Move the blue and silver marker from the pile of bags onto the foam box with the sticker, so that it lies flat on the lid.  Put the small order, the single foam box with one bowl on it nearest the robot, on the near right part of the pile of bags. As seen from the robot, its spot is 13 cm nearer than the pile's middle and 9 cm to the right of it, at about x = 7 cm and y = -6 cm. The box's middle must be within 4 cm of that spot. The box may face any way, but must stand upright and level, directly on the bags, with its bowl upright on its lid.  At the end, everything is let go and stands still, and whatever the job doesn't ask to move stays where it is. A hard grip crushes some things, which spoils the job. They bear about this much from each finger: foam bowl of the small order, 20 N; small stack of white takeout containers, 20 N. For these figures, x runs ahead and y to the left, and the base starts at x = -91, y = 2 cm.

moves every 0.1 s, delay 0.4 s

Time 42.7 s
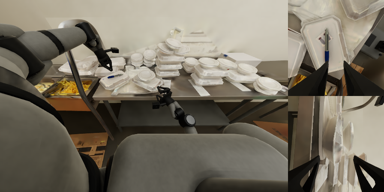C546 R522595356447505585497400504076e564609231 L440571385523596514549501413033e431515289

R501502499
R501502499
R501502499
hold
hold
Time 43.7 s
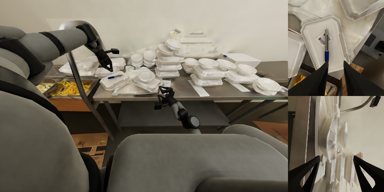C546 R524592353448505585497400503076e565609228 L440572385523596514549501413033e431516290

Re507498501
Re507498501
Re507498501
Re507498501
Re507498501
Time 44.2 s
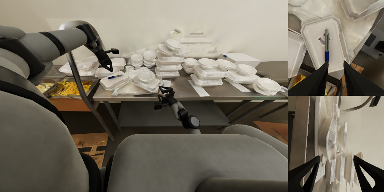C546 R524592353448505585497400503076e565609228 L440572385523596514549501413033e431516290

Re507498501
Re507498501
Re507498501
Re507498501
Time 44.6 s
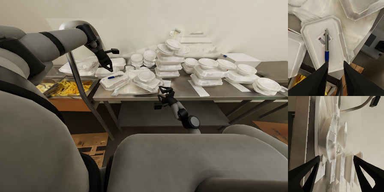C546 R524592353448504585497400503076e565609228 L440572385523596514549501413033e431516290

done
